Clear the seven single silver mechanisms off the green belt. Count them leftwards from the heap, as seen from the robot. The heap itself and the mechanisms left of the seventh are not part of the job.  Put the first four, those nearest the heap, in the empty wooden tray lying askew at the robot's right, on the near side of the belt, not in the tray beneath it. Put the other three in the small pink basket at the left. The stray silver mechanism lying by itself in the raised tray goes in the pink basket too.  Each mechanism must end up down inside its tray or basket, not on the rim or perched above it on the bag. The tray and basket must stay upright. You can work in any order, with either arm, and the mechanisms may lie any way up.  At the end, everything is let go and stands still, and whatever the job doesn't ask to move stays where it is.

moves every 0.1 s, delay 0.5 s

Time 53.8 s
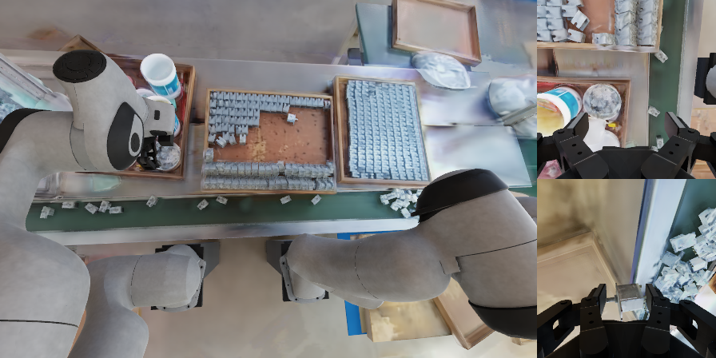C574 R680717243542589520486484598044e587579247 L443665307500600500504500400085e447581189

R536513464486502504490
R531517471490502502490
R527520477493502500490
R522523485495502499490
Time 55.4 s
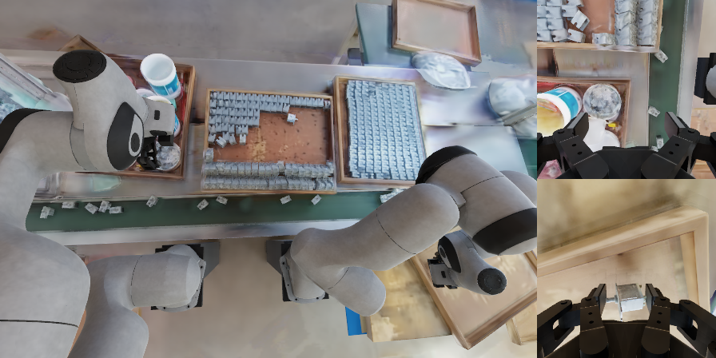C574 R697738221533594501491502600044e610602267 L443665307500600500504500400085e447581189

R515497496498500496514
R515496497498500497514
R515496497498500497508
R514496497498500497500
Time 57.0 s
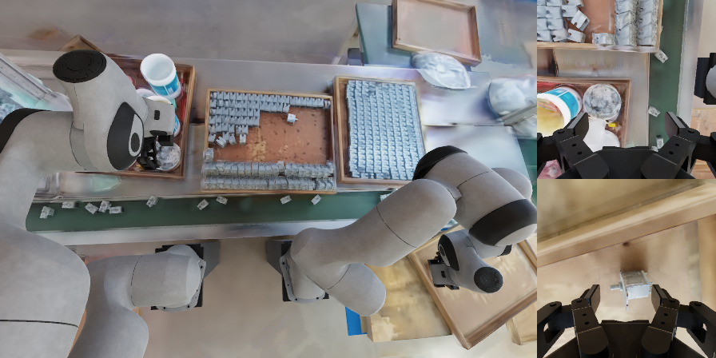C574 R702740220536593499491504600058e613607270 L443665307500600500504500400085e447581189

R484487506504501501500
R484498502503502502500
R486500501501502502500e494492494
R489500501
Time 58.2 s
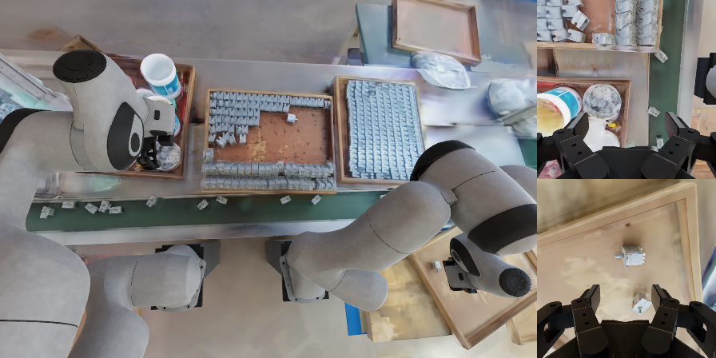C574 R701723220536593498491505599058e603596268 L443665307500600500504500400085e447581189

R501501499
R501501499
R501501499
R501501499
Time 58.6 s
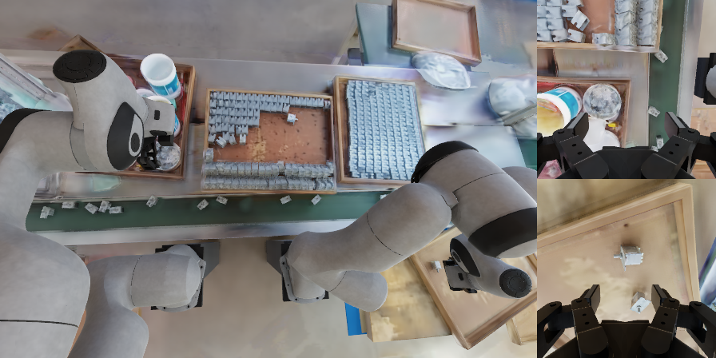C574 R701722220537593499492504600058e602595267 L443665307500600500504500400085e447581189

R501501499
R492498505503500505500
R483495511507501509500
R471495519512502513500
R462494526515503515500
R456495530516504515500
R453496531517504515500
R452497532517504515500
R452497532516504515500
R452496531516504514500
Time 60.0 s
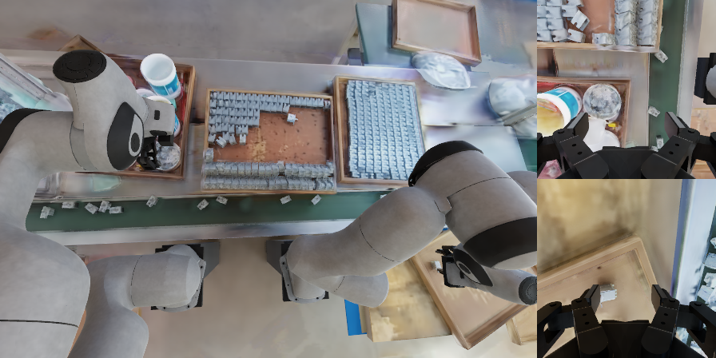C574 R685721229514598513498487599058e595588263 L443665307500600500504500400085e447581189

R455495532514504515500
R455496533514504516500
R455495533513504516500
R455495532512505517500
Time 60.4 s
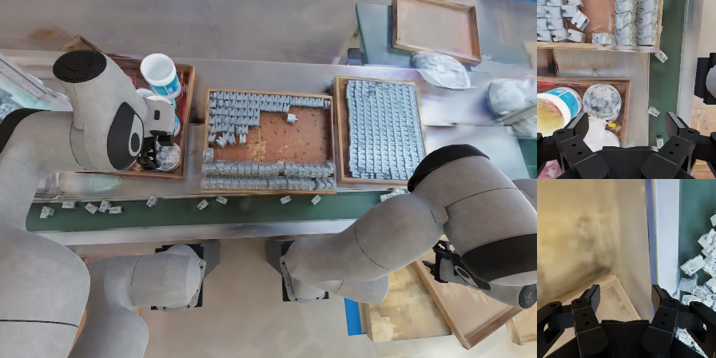C574 R672721236500597525505475597058e591584259 L443665307500600500504500400085e447581189

R456494532511505517500
R456494532511504517500
R456494532510504517500
R456495531509504517500
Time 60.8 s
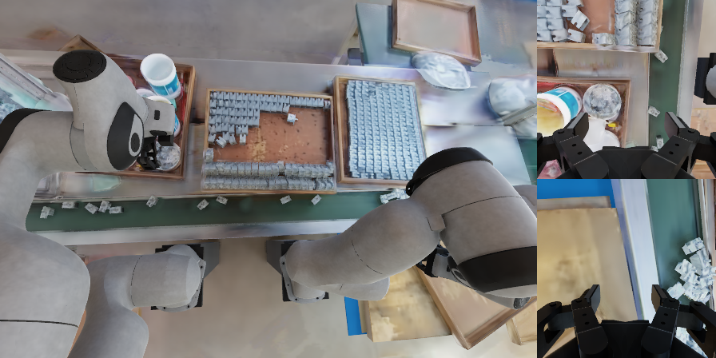C574 R660721243487593535514467593058e588582256 L443665307500600500504500400085e447581189

R456495531508503517500e496498499
R456495531507503517500e497499501
R456496530506503518500
R456497529505503517500
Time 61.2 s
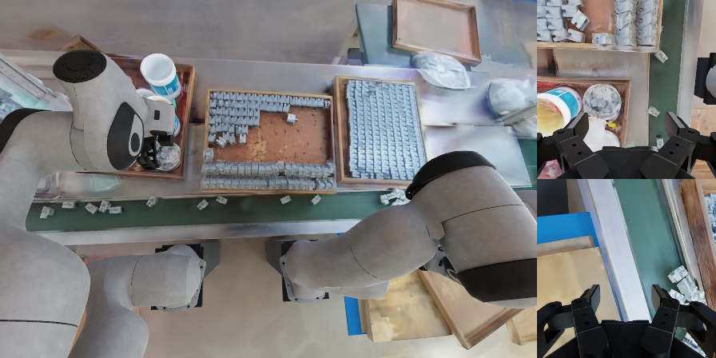C574 R647721251474587543525463590058e586580254 L443665307500600500504500400085e447581189

R456498529505503517500
R456499528504503516500
R457500528504503516500
R457502528504504515500
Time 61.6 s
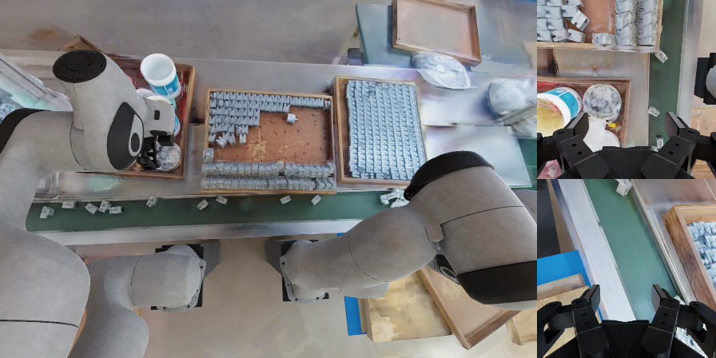C574 R635720258461579548535464587058e585580254 L443665307500600500504500400085e447581189

R458504528503504515500
R458506525502505514500
R458508523501505514500
R458510521500506514500e502513529
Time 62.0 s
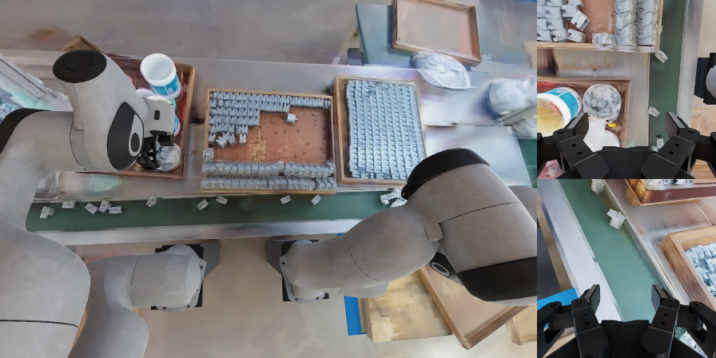C574 R622720264450570550542469585058e585580255 L443665307500600500504500400085e447581189

R459511521500506514500
R472508515500504510500
R475509514499504509500
R479509514498504508500
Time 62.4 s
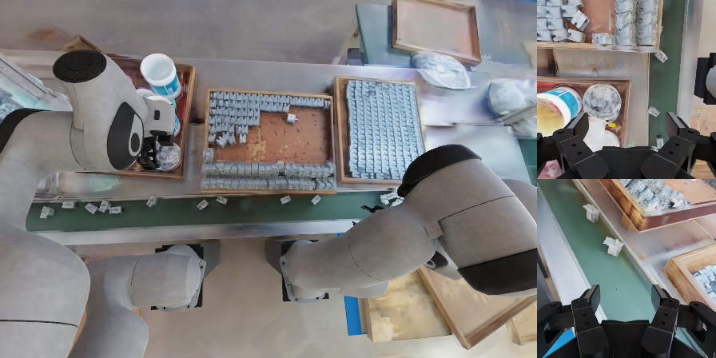C574 R609722271442562552549476584058e584581257 L443665307500600500504500400085e447581189

R479508516498505508500
R484506513499503506500
R486506513499503505500
R488505513499503505500
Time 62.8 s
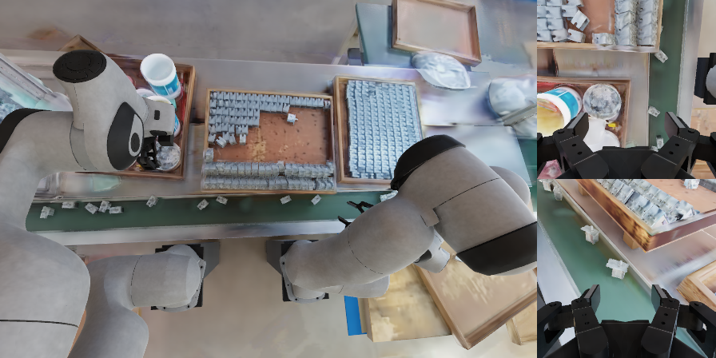C574 R598724275436556553554483582058e585583262 L443665307500600500504500400085e447581189

R489505513500503505500
R489505512500502505500e497512521
R490505512500502504500
R491505511499502504500
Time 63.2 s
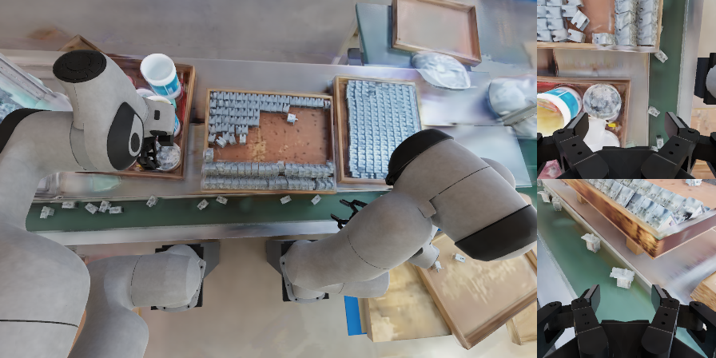C574 R591727277434554552557492581058e584586267 L443665307500600500504500400085e447581189

R491505511499502503500
R492504512500502503500
R494503511501502502500
R497502509
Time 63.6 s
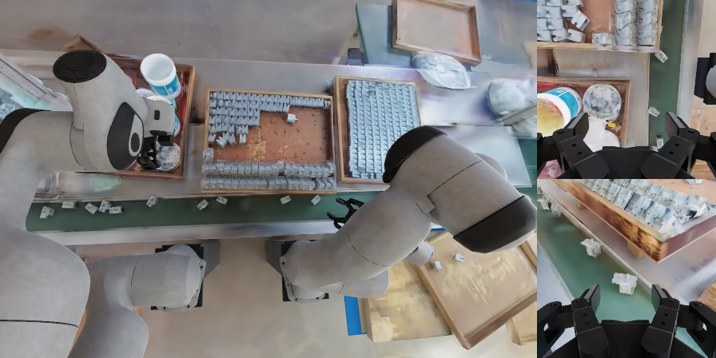C574 R588728278432552552559497581058e584587269 L443665307500600500504500400085e447581189

R499501508502501501500
R500500508503501501500
R500500509503501501500
R500500509503501501500
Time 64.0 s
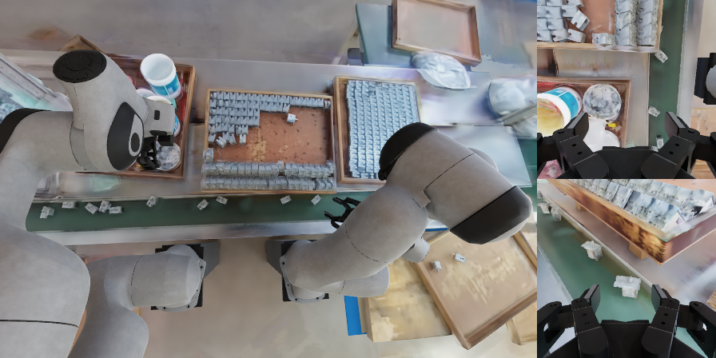C574 R586729279431552550559501580058e584588272 L443665307500600500504500400085e447581189

R501501507
R501501504
R501501502
hold
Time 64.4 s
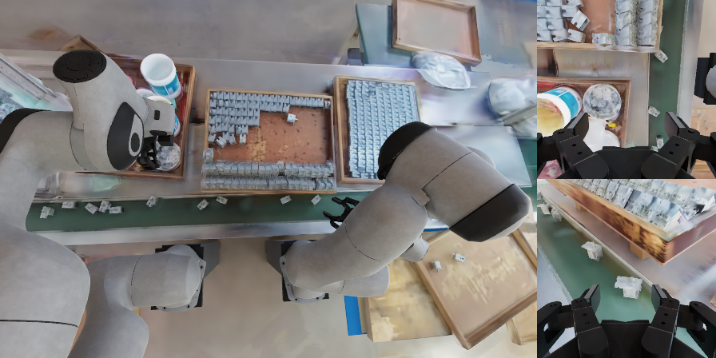C574 R585730280431552550560502580058e583589272 L443665307500600500504500400085e447581189

hold
hold
hold
hold
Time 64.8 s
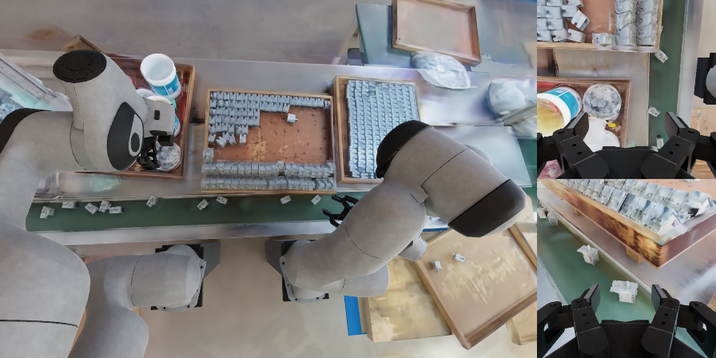C574 R585730282431550552561501579058e583590274 L443665307500600500504500400085e447581189

R494504505500503500470
R489507509500505500470
R484510510500505500474
R484510506499504500483
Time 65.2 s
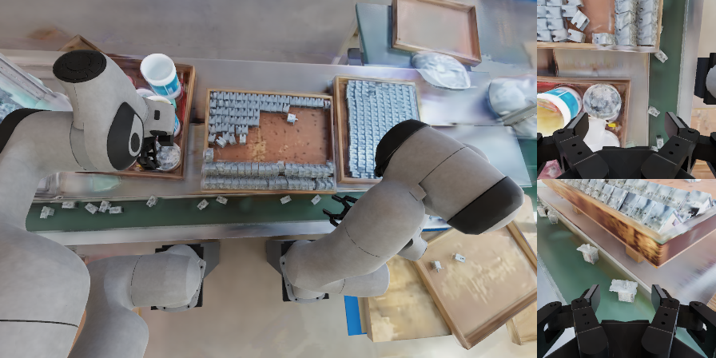C574 R585730282431550552560500580058e583590275 L443665307500600500504500400085e447581189

R486509504499502500492
R489508502
R491507502
R492506502
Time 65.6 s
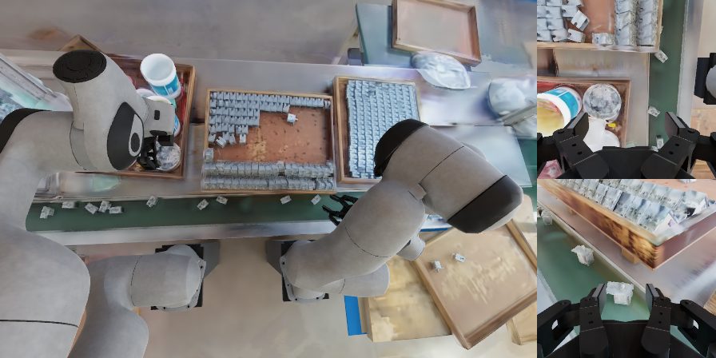C574 R584731284432549555563500578040e583591275 L443665307500600500504500400085e447581189

R493505501
R493505501
R492506501
R494505500
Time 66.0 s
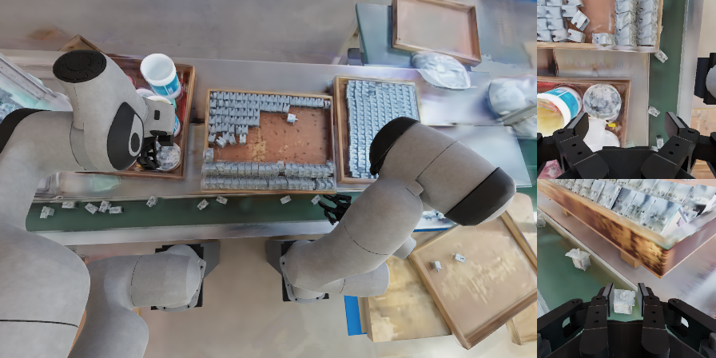C574 R580733286433549556564500577028e582592278 L443665307500600500504500400085e447581189

R495504498
R497502497
R499501497
R499501497
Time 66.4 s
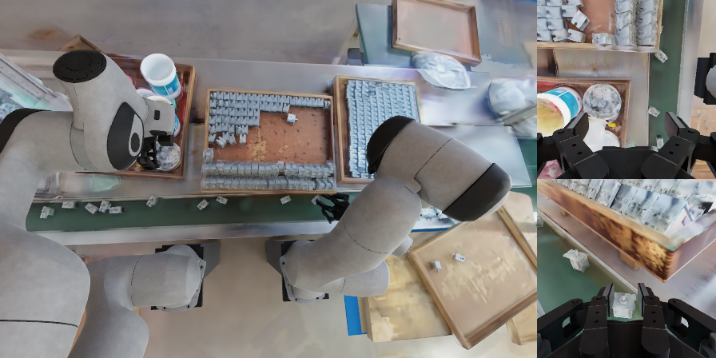C574 R578734288433549556564500576028e582593279 L443665307500600500504500400085e447581189

R499501497
R499501497
R500501498
hold
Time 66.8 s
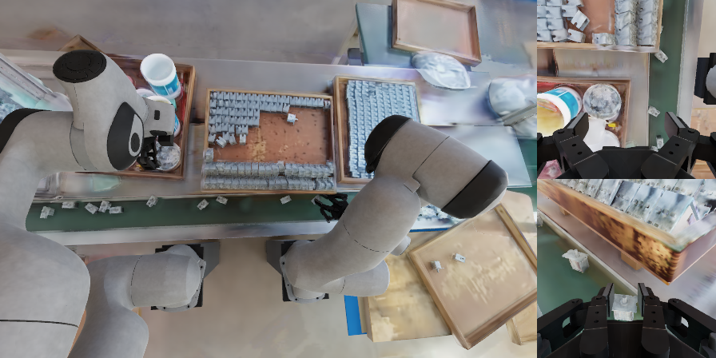C574 R577735288433549556564500577028e581594280 L443665307500600500504500400085e447581189

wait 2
R500498502500500499472
R499498502500500499472
R499498502500500500475
R499497502501501500485
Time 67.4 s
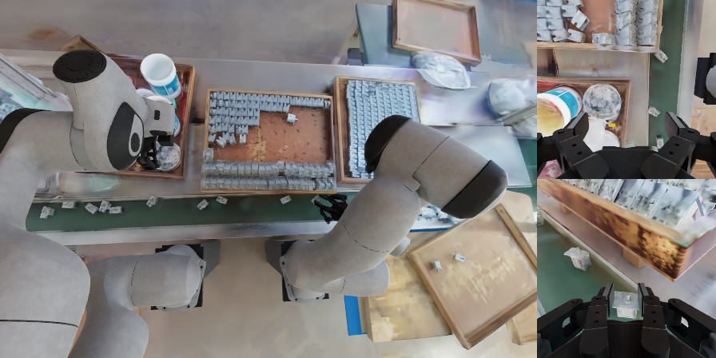C574 R577735287433550556564501576028e581594280 L443665307500600500504500400085e447581189

R500498501500501500493
R501499500500501500494
R501499500500501500494
hold
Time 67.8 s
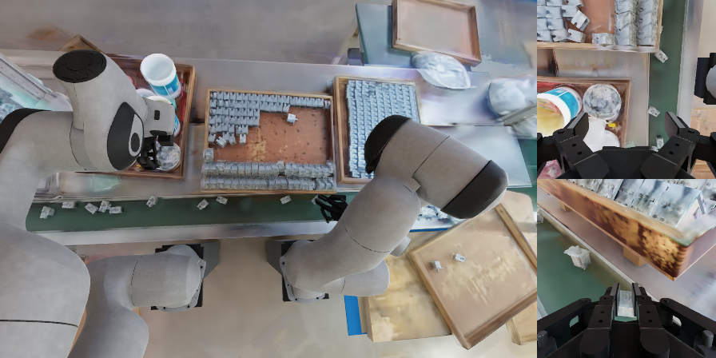C574 R577736287434550555564500577011e581593280 L443665307500600500504500400085e447581189

hold
hold
hold
hold
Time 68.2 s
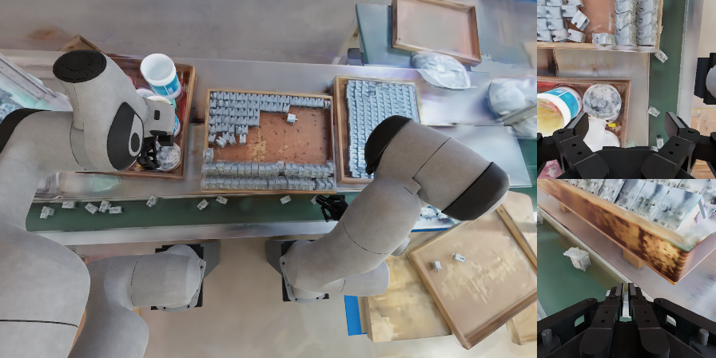C574 R577735288434550556564500577006e581593279 L443665307500600500504500400085e447581189

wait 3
R507494494
R515488487
R521483481
R523479479
R526477478503494501494
R529477476505488500494
R533478475506483499494
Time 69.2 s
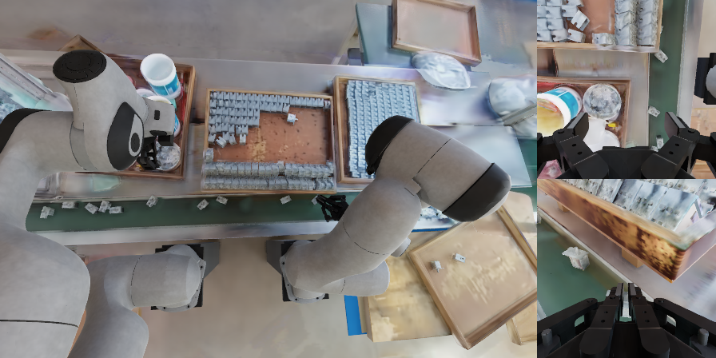C574 R578735287435551556565499576006e581592278 L443665307500600500504500400085e447581189

R535479474507481498494
R536481472506479498494
R535482471506479498494
R535483469504478498494
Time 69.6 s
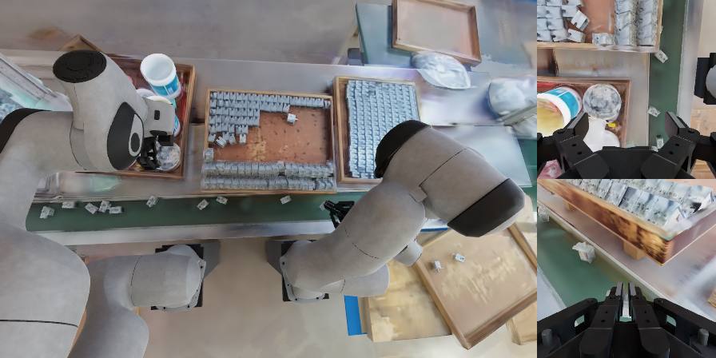C574 R585730280435552555564499577006e583589273 L443665307500600500504500400085e447581189

R534484467503478498494e511515515
R534485465501477498494e511517519
R535487464500476499494
R536489464499476499494
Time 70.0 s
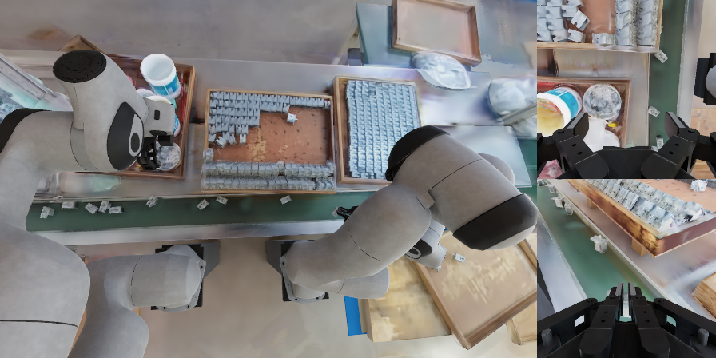C574 R595724273428551547551492586006e587588270 L443665307500600500504500400085e447581189

R537490464498476499494
R538492463497477499494
R538492463497477499494
R539494463497477499494
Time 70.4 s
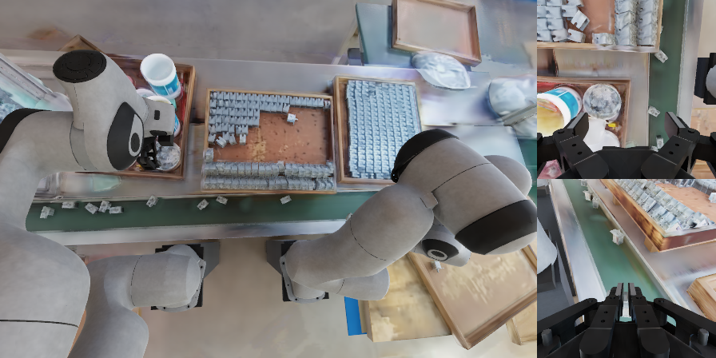C574 R606719266423554535534487593006e589589269 L443665307500600500504500400085e447581189

R539495464496478499494
R540496465496478500494
R540497465496478500494
R541499466496478500494
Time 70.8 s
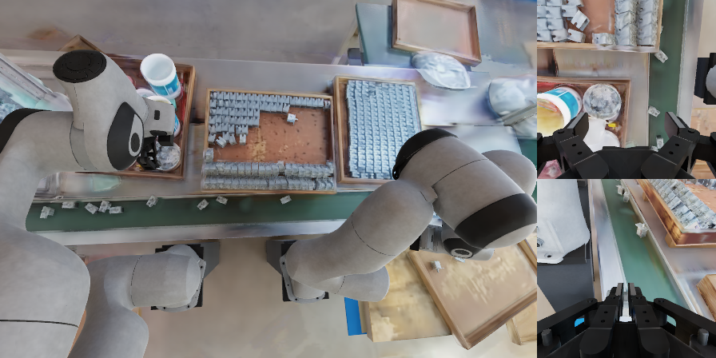C574 R616716259421557521516486598006e591590270 L443665307500600500504500400085e447581189

R541501466495478500494
R542502466495478501494e519533523
R544504466494478500494e519534523
R545505466494478501494
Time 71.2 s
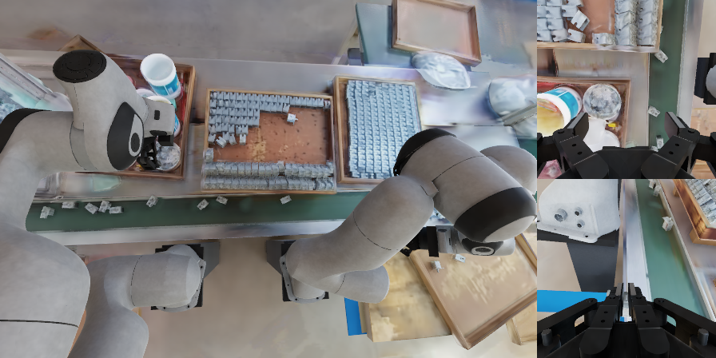C574 R629714249422563504494488599006e594594273 L443665307500600500504500400085e447581189

R545505465494478501494
R546505466493478501494
R546504466493478502494
R546503467493478502494
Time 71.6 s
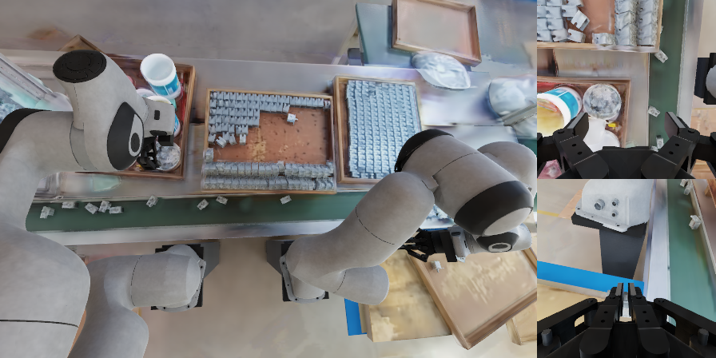C574 R639713242425566491479490597006e597597275 L443665307500600500504500400085e447581189

R547503467493478503494
R547503468493478503494
R547502468493479504494
R548502468492479504494e520538513
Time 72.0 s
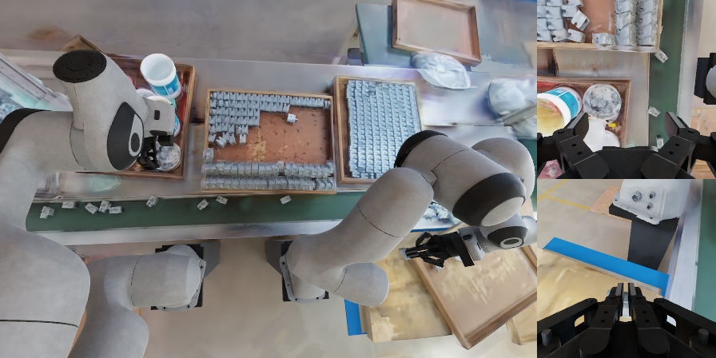C574 R652713234431568474459494591006e601603278 L443665307500600500504500400085e447581189

R548502469492479505494e520538512
R549501469492479505494
R549500469491479505494
R549499469491480505494
